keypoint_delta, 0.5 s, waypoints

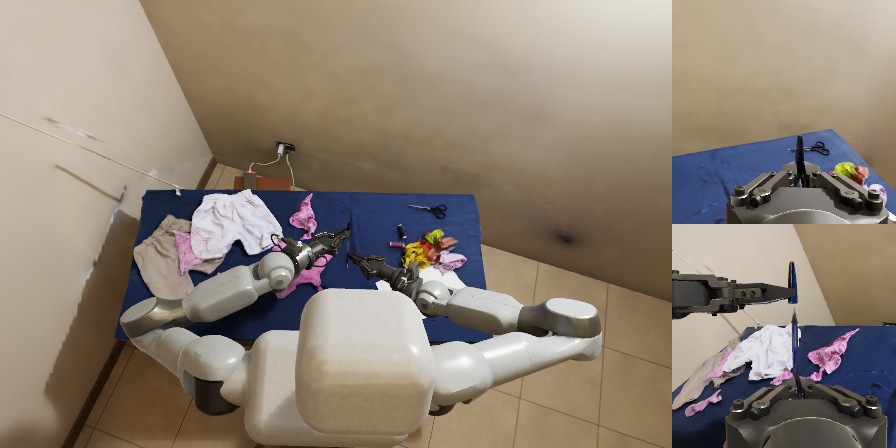R 65 1191 346, -79 35 51, 62 46 64, 6. L 54 1111 401, 69 42 59, 73 -37 -58, 10. Camera 1356, 2 93 36, 100 -2 0

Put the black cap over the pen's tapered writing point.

R500490508504503504496497496 L500512492493504506507496494
